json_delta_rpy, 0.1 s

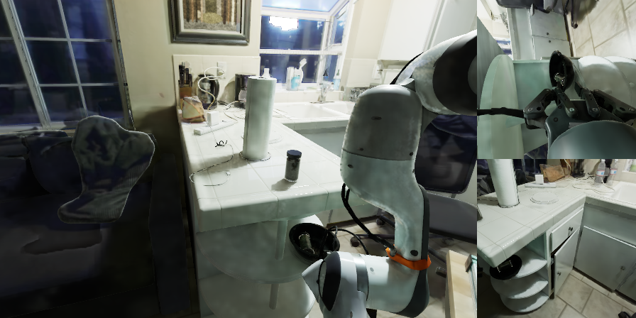R 431 -14 75, 45 -80 -39, -19 34 -92, 41. Camera 299 581 657, 57 -72 -40, -78 -63 2

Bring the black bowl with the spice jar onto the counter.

{"arm": {"position": {"x": 3.6, "y": -4.9, "z": -1.9}, "rotation": {"roll": -0.1, "pitch": 0.2, "yaw": 0.2}, "grip": 0.41}}
